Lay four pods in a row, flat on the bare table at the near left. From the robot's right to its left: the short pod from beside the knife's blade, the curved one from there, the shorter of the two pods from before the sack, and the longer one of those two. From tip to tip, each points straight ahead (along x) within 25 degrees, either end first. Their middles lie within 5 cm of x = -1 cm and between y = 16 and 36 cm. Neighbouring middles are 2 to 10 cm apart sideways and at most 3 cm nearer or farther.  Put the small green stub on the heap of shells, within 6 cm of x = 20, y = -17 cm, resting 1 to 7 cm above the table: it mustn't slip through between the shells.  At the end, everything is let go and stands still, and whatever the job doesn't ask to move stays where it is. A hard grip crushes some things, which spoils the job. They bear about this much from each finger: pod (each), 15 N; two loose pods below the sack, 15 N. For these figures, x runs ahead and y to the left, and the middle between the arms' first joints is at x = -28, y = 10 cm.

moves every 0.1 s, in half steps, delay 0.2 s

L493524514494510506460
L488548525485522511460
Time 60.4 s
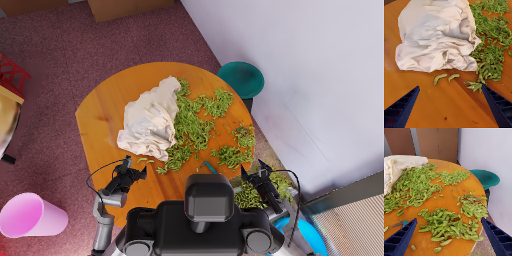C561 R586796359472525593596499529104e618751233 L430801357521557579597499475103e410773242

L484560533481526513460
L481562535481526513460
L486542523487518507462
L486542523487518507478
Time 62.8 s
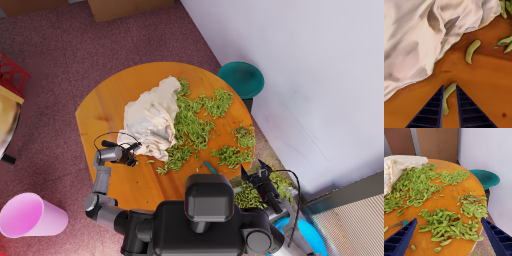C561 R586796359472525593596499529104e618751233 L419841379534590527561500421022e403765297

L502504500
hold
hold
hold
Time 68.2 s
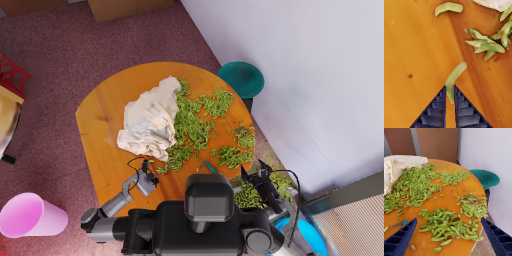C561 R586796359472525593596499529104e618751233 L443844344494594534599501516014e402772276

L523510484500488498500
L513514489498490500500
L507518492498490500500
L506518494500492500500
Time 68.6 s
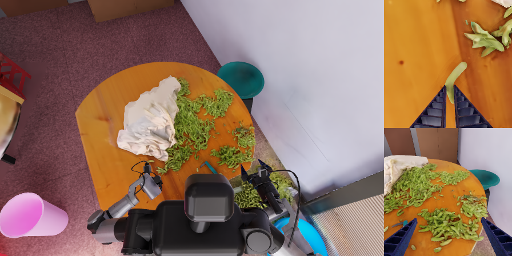C561 R586796359472525593596499529104e618751233 L447846341491594533597500526014e406777275

L504514496
L504514494498496500500
L504512498500494500500
L504512498
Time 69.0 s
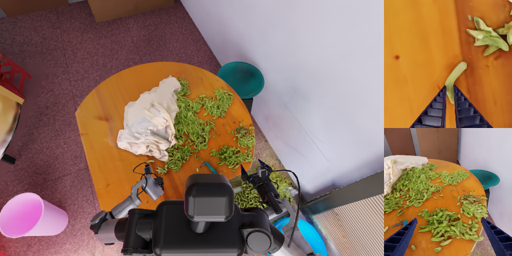C561 R586796359472525593596499529104e618751233 L448849340489594533595500531014e409779275

L502510496
L502510498
L502506498500498498514
L502502498500498498508
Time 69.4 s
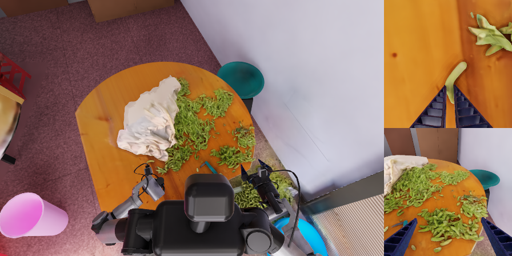C561 R586796359472525593596499529104e618751233 L448851340488594533594501533013e410780274

hold
hold
hold
hold
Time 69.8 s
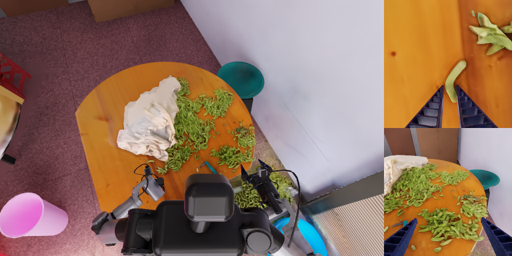C561 R586796359472525593596499529104e618751233 L449851339488594533594500533022e410780274

L500486502
L500472500
L497466508500518502500
L495464516500534502500
L488470529502538500500
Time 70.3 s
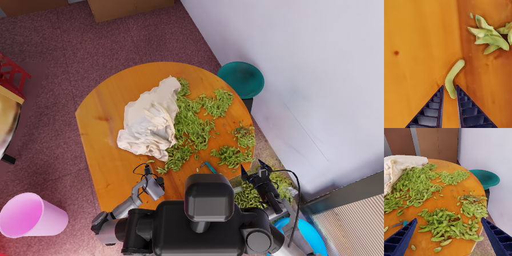C561 R586796359472525593596499529104e618751233 L449848339490594532595500531022e408779275

L487478535502538500500
L483486537502536502500
L481490539502536502500
L481494541500536500500
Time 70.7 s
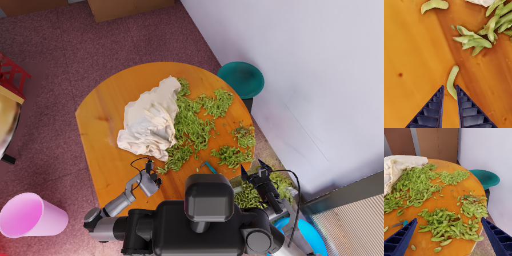C561 R586796359472525593596499529104e618751233 L448842345500594534600500500022e402771278

L481496541500536500500
L479496541502536502500
L479498539502536502500
L479500541502536502500
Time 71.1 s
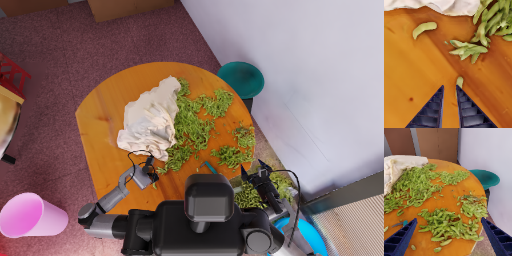C561 R586796359472525593596499529104e618751233 L445841352510594532596499471022e398765283

L479502539500536502500
L481500539500536502500
L481500539500536500500
L479500539500536500500
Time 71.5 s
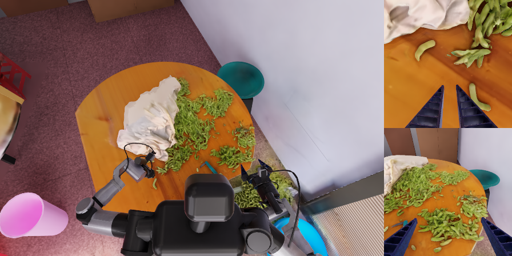C561 R586796359472525593596499529104e618751233 L442841360519594529584500445022e397761288

L477500538500534502500
L481500539502534502500
L483502537500536500500
L487502519498520500500
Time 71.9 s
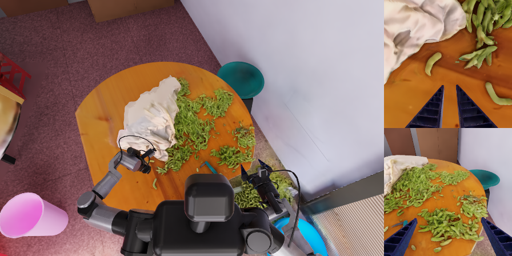C561 R586796359472525593596499529104e618751233 L439841368526594523565500424022e398759294

L487500519500516502500
L491502519500524502500
L490500523500520500500
L493502512498510500500
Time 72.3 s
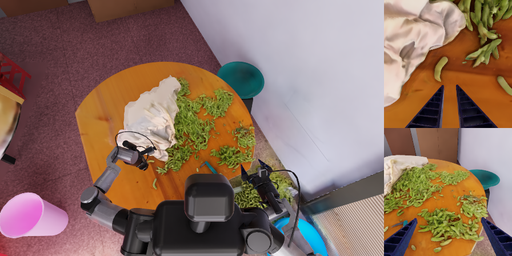C561 R586796359472525593596499529104e618751233 L437841372530594518550501414022e401759300

L493502510498510502500
L495502510500512502500
L495500512500510500500
L495502508498510500500
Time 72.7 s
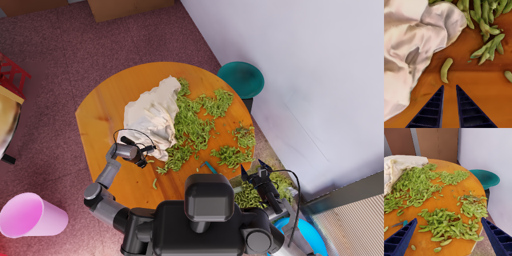C561 R586796359472525593596499529104e618751233 L436841375531594515542501409022e403759304

L493500508498510500500
L493500508500510500500
L495502508500508502500
L498502504
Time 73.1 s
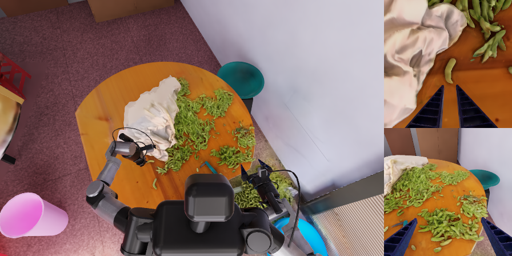C561 R586796359472525593596499529104e618751233 L435841377532594513535501406022e405759306

hold
hold
hold
hold
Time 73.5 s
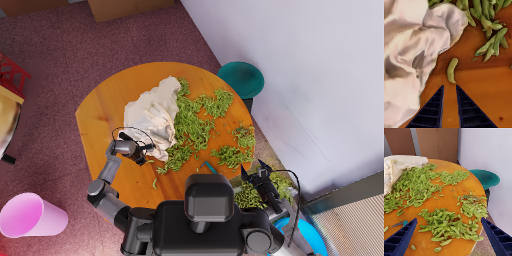C561 R586796359472525593596499529104e618751233 L435841378532594512534500406022e407759308

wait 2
L508526503500502500500
L516546505
L516540503500502498500
L508524505
L508522507
L508518505
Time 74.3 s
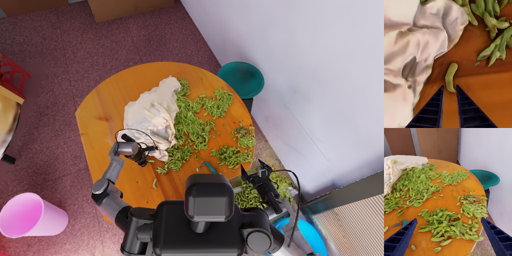C561 R586796359472525593596499529104e618751233 L437848378533594511532500405022e410762309

L504510502
L500504502500500500495
L496500502500500502495
L496500500500500502491
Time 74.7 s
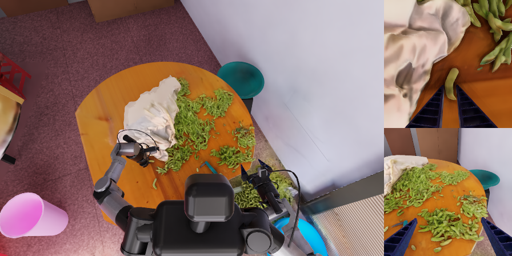C561 R586796359472525593596499529104e618751233 L439851379533594511532500405020e411762310

L498500500500500500492
L498500500500500500495
hold
hold
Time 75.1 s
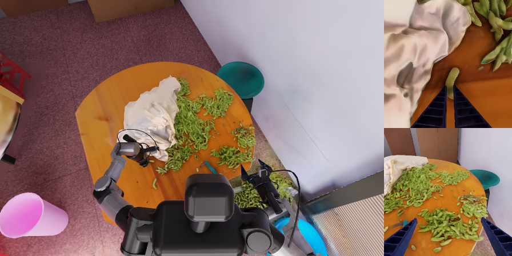C561 R586796359472525593596499529104e618751233 L438851379533594511532500405012e411761311

hold
L500492500
L500484500
L502470500
L502458502
L504470504
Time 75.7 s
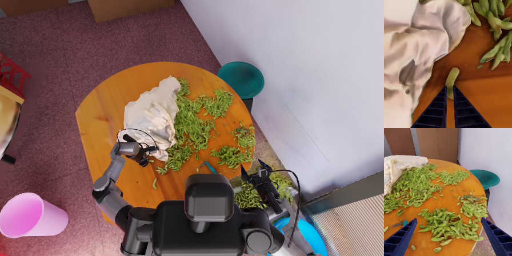C561 R586796359472525593596499529104e618751233 L438849378532594511532500405012e410760311

L506488502
L504498500
hold
hold
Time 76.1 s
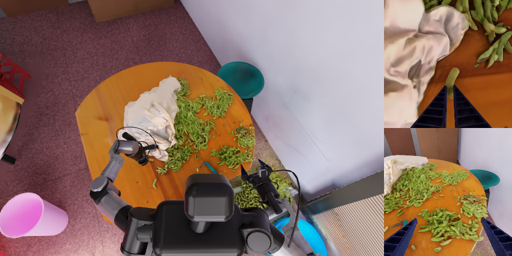C561 R586796359472525593596499529104e618751233 L438845379532594511532501405012e408758310

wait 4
L513500483500484500500
L523498466500468500500
L527498456500466500500
L527498458502466498500
L529498458502466498500
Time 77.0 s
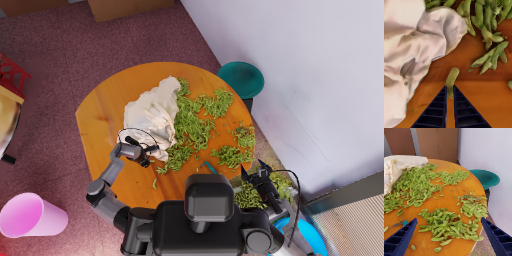C561 R586796359472525593596499529104e618751233 L441845374529594517551500414012e404758304

L529498456500466500500
L531496456500468500500
L529496456500466500500
L528498454500464500500
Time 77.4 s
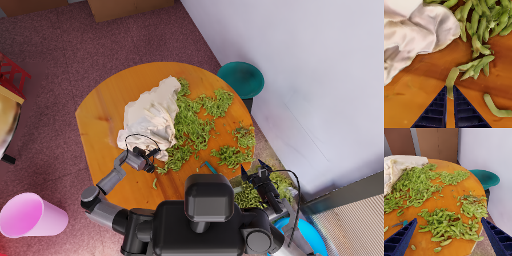C561 R586796359472525593596499529104e618751233 L447844366524594525572500431012e399759297

L527498456500466498500
L531498454500466498500
L529496456500464500500
L533498454500466498500
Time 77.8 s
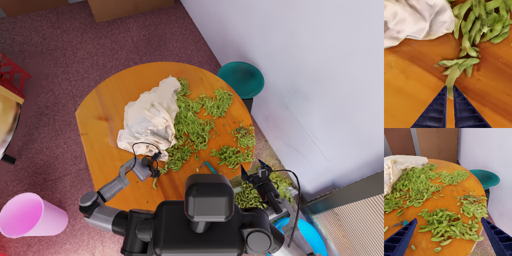C561 R586796359472525593596499529104e618751233 L451844357515594531589501454012e399762291

L531498456500466498500
L529502456500464500500
L529504456500464500500
L529512458498468498500
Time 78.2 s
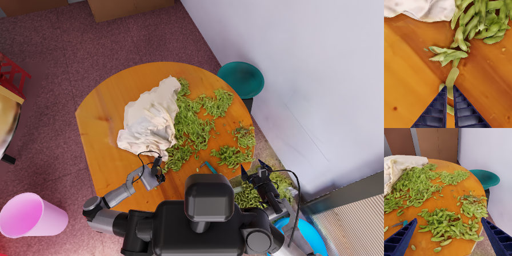C561 R586796359472525593596499529104e618751233 L456843350508594534597501476012e402768288

L523516466498474498500
L516518473498478500500
L509510483500488500500
L507512490500494500500
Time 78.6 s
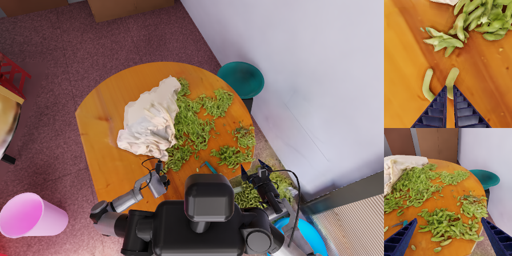C561 R586796359472525593596499529104e618751233 L461846343499594534600500501012e408776284

L502516494500492500500
L503518492498492500500
L501514492498494500500
L500512494500494500500
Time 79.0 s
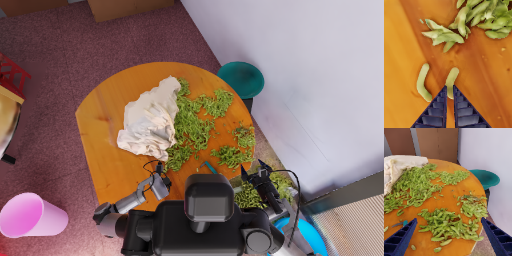C561 R586796359472525593596499529104e618751233 L462848342498594535600500507012e410779283

L500512494500494500500
L502510494
L502508498
L502508498
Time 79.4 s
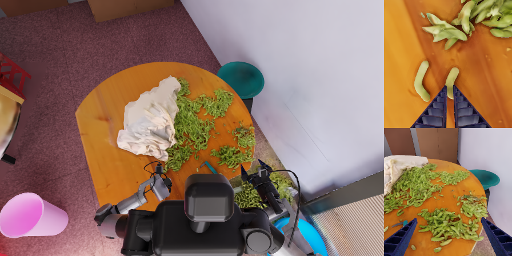C561 R586796359472525593596499529104e618751233 L462850341496594534599500510012e411780282

L502506498500498500509
L502502498500498500509
L500502498500500500506
hold
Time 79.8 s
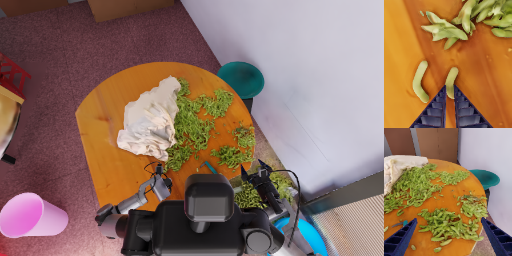C561 R586796359472525593596499529104e618751233 L462851341496594534599500511019e412781282

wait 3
L500486498
L500472500
L515456515500504500500
L530448532500510500500
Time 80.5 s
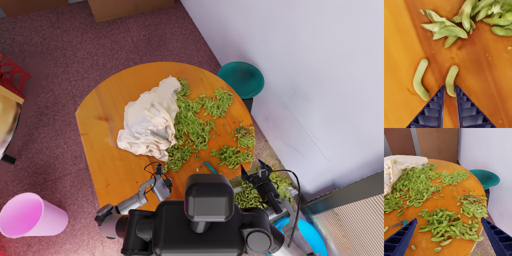C561 R586796359472525593596499529104e618751233 L462849340496594534599500511020e412781284

L549462548502512498500
L552482552502510498500
L549492546500508500500e534496559
L549496546500510500500e534492561
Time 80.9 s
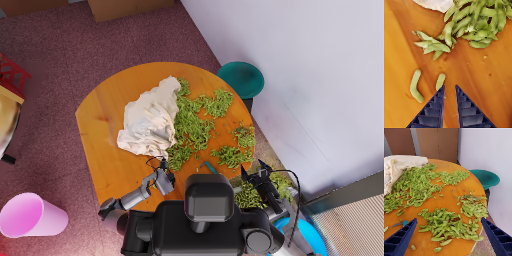C561 R586796359472525593596499529104e618751233 L470842348499594534600500503020e417781292

L552498550502512500500
L551500546500510500500
L551498546500508500500
L552498550500510500500
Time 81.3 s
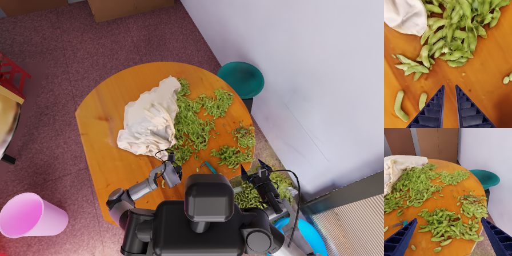C561 R586796359472525593596499529104e618751233 L480842357501594534600500496020e425780303

L551498548500510500500
L549498548500508500500
L553500548500510500500e545480543
L551500546500510500500e543478541
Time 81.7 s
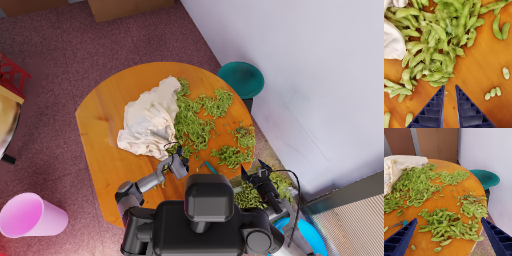C561 R586796359472525593596499529104e618751233 L490841367503594534599500489020e434779311

L549498548500510500500
L549498546500510500500
L545498541500508500500
L528500526
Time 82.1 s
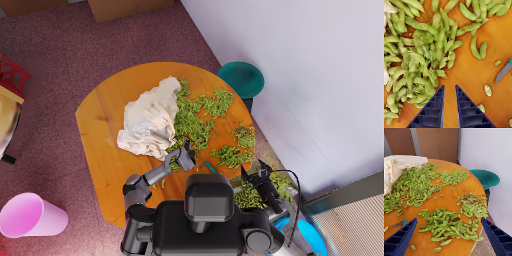C561 R586796359472525593596499529104e618751233 L501841377506594534598500481020e443775318

L522498522500504500500
L524498522
L525498520500504500500
L519500515
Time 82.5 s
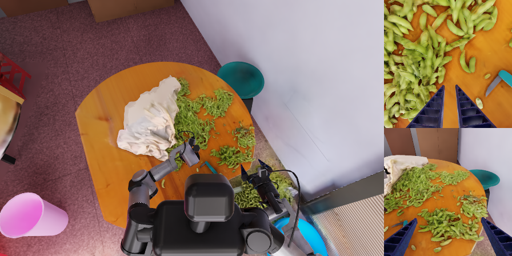C561 R586796359472525593596499529104e618751233 L506841382507594533598500478020e450772321

L515498513500502500500
L515498511500504498500e507484513
L513498509e503482512
L505498510
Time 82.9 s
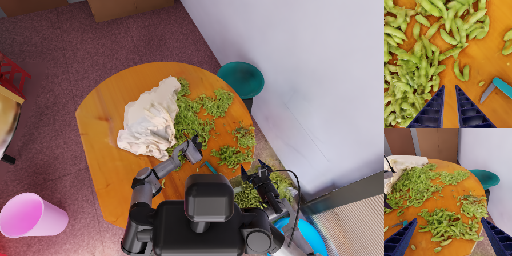C561 R586796359472525593596499529104e618751233 L510842384509594533597499476020e454770323

L507498509
L510498507500502500500
L512498507
L508498505
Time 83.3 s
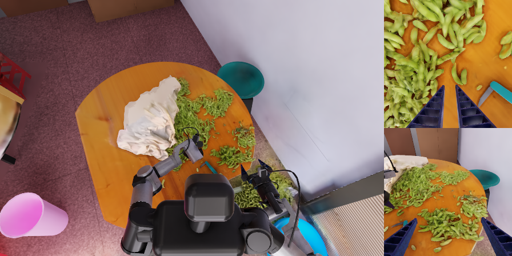C561 R586796359472525593596499529104e618751233 L510842386508594533597500475020e455768325

L506498500
L504498500e498490506
L504498500e498490506
hold
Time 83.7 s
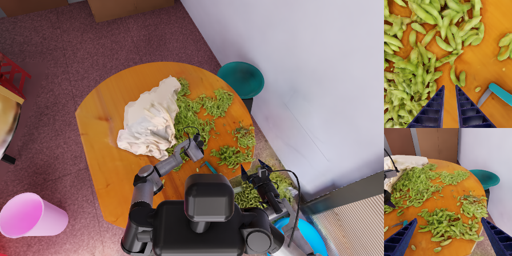C561 R586796359472525593596499529104e618751233 L512842386509594533597500475020e456768325

hold
hold
hold
hold
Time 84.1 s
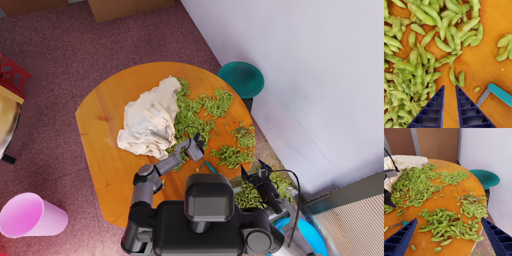C561 R586796359472525593596499529104e618751233 L511841387509594533597500475020e456767326

hold
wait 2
L503524514500496500500
L508542527500492500500
L504538520500494502500
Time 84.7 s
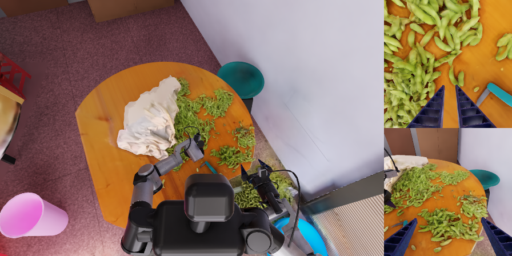C561 R586796359472525593596499529104e618751233 L512843388509594533597500476020e457767326

L499528510
L500526502
L500520498
L500512498
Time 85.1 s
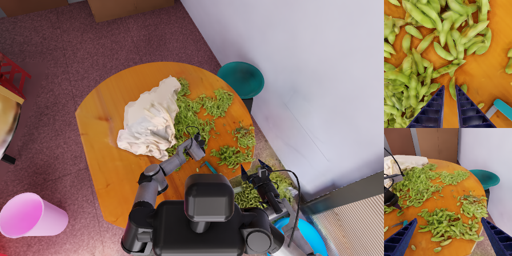C561 R586796359472525593596499529104e618751233 L513850391507594534598500478020e463767326

L500506500500500500495e498492506
L502502498500500500495e495492508
L498500502502500500491
L500500500500500500492
